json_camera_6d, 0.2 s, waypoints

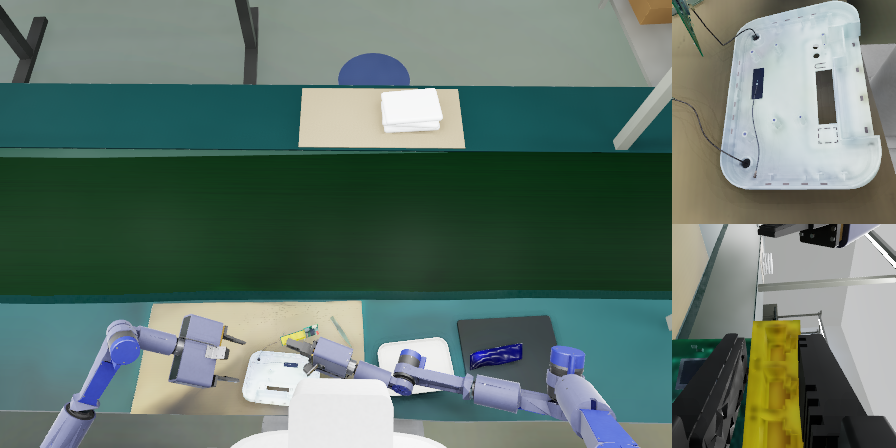R -108 295 1204, -94 -32 15, 4 -51 -86, 16. L -239 329 1182, 75 36 55, -9 89 -46, 82. Camera 1351, -1 -46 -89
{"right": {"position": [-0.108, 0.295, 1.204], "rotation": [-0.352, 0.799, -0.487, 0.040, -0.507, -0.861], "gripper": 0.016}, "left": {"position": [-0.239, 0.329, 1.182], "rotation": [0.656, -0.290, -0.697, -0.093, 0.885, -0.456], "gripper": 0.082}}

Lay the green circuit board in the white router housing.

{"right": {"position": [-0.107, 0.299, 1.201], "rotation": [-0.343, 0.828, -0.443, 0.048, -0.456, -0.889], "gripper": 0.000}, "left": {"position": [-0.239, 0.330, 1.183], "rotation": [0.657, -0.291, -0.695, -0.088, 0.886, -0.455], "gripper": 0.082}}
